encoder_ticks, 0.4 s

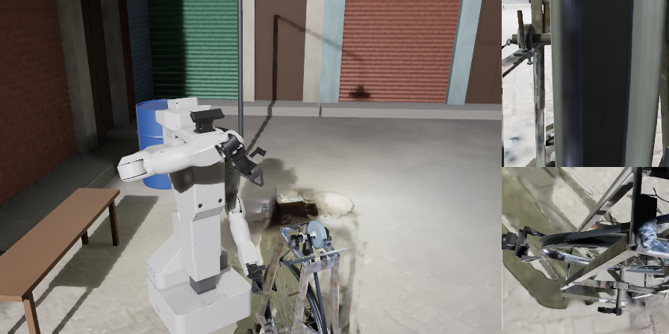R joints -104 -41 82 84 -40 -51 77, 636 -48 1163, 4 56 -83, 100 -7 0, 90. L joints -14 7 -14 -70 3 -38 -1, 485 134 460, 98 -20 6, -20 -98 0, 83. Torso joints -483. Base. Head 0 41. Camera 2045 -983 1840, -79 51 -34, 54 84 0
870,1585,2977,3007,1593,1470,2921,90,1886,2123,1893,1250,2086,1611,2034,83,-483,0,0,2048,2048,2514

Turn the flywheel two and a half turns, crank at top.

870,1585,2977,3007,1593,1470,2921,90,1940,2108,1888,1370,2076,1500,2046,40,-483,0,0,2048,2048,2513
